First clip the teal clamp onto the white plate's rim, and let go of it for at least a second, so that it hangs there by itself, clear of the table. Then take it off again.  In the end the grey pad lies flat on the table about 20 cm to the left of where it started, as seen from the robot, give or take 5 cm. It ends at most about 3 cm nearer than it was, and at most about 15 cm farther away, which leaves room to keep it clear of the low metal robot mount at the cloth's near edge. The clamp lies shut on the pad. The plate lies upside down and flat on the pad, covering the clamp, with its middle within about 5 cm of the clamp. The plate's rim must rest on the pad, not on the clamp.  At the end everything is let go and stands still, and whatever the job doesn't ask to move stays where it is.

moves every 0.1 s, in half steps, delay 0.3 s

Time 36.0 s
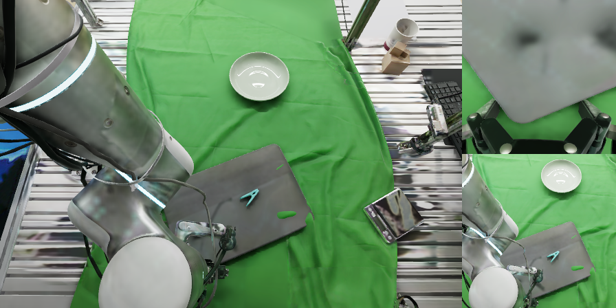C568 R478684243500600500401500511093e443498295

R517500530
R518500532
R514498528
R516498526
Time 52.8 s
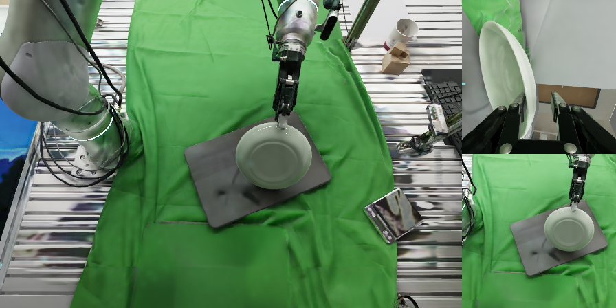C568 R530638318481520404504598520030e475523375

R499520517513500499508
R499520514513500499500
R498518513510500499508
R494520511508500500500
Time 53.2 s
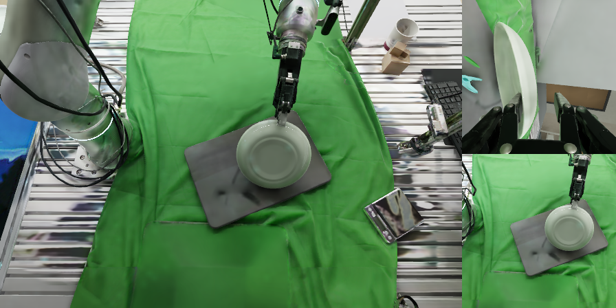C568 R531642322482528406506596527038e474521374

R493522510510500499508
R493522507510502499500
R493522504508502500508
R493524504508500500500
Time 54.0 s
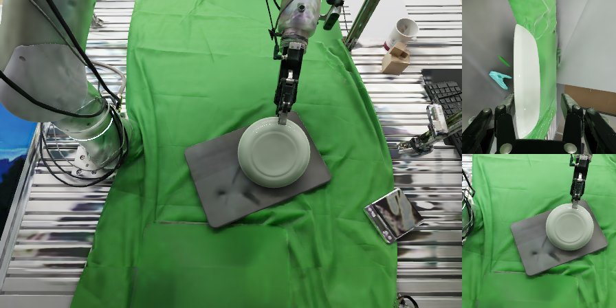C568 R532650327483542411509591541054e473518370

R492528500510500502505
R491528502508500500500
R489528502508500500500
R489530502510500499500
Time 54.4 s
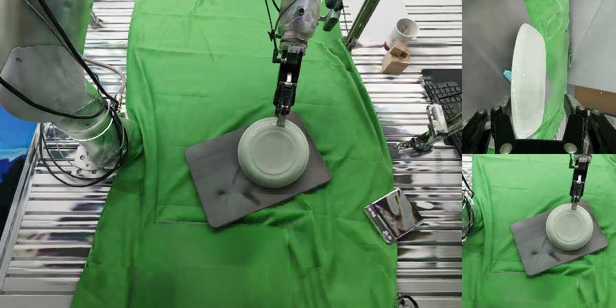C568 R533655328484549414510587548062e473516367

R489530500510502499500
R487528498508502500500
R489530497508502500500
R489530497508500500500
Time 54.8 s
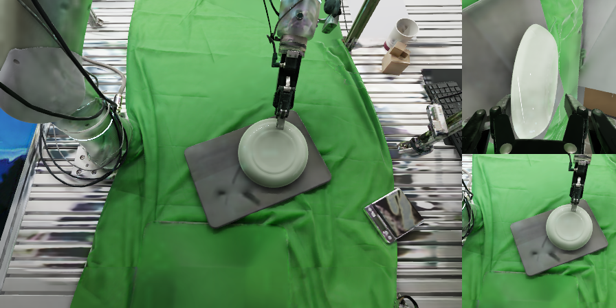C568 R533661330485556418511583555063e473515365

R487530495508500500505
R487530495508500500505
R489518502
R491506508
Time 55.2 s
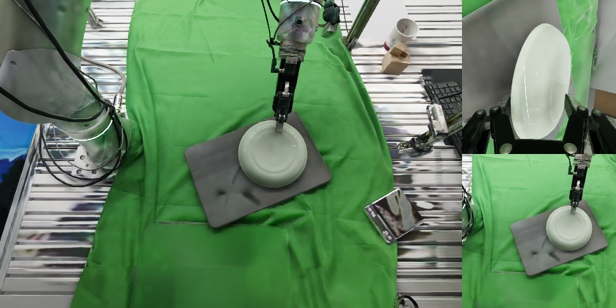C568 R533667331486562422512579560063e474515363

R495502518
R499502523
R502502526
R500502524
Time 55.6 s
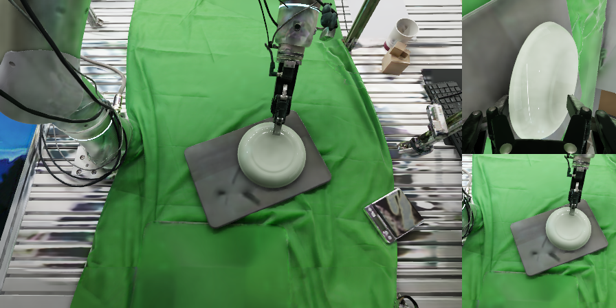C568 R533669332486564424513577562068e474515362

R502500526
R502498526
R502490526
R502482523
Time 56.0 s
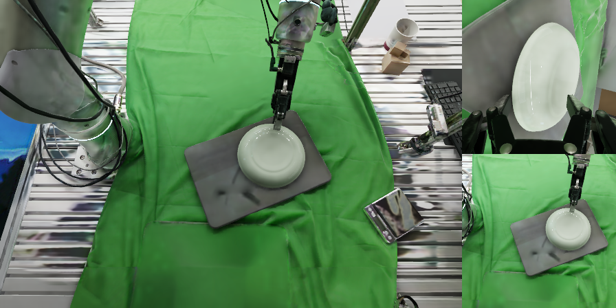C568 R533669336486564424512577562068e474516364

R502480520
R502476517501500501525
R501472516501500501525
R501470516501500499523
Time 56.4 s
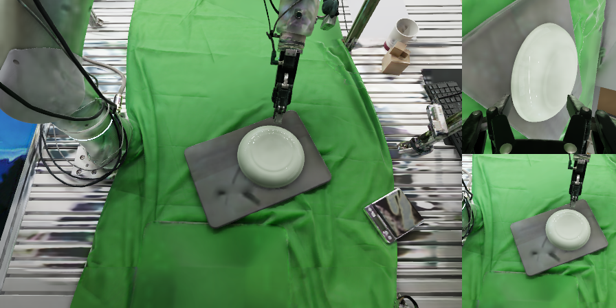C568 R534667339485563424512577562068e474516365

R501470516501500499509
R499470514
R501472513
R500484511
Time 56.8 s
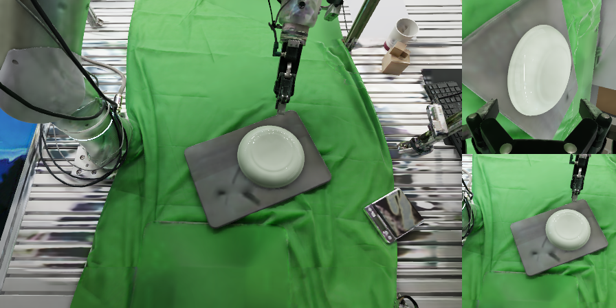C568 R534661341485563424512577562093e472514364

R498496507
R494500503
R494502503
R494502503
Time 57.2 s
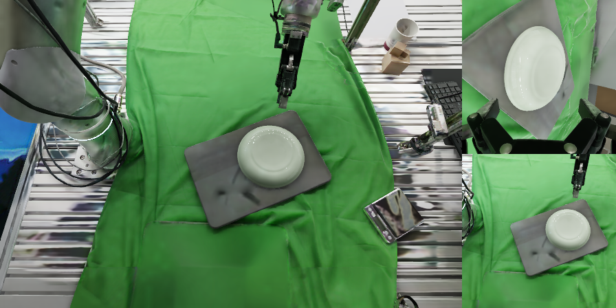C568 R535657343485564424513577562093e470512364

R494502503
R496500501
hold
hold
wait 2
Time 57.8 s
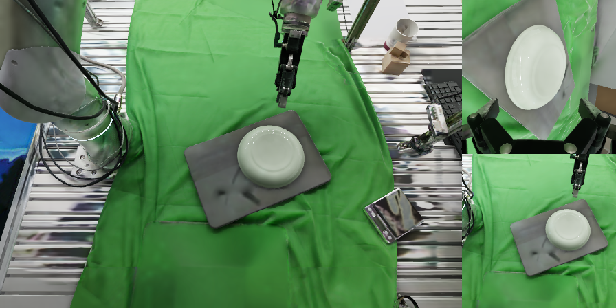C568 R534657343485564424513577563093e470512364

hold
hold
hold
hold
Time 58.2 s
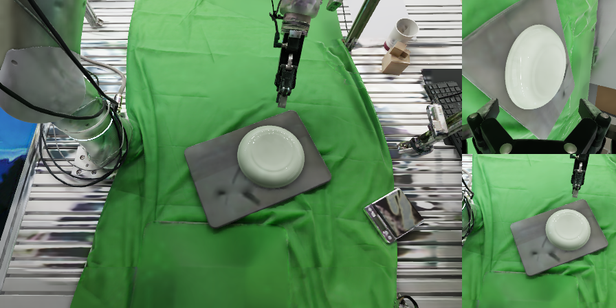C568 R534657343485564424512577563093e470512364

hold
hold
hold
hold
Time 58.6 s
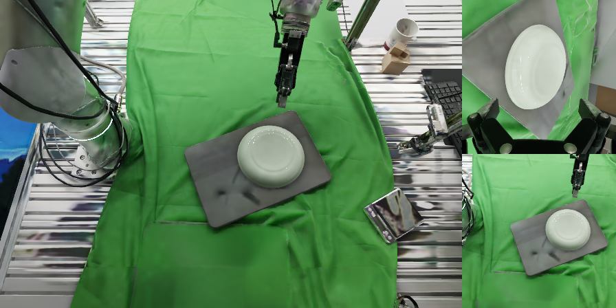C568 R534657343485564424512577563093e470512364

hold
hold
hold
hold
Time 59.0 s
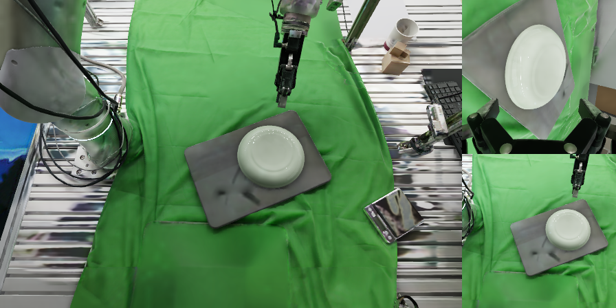C568 R534657343485564424512577563093e470512364

done
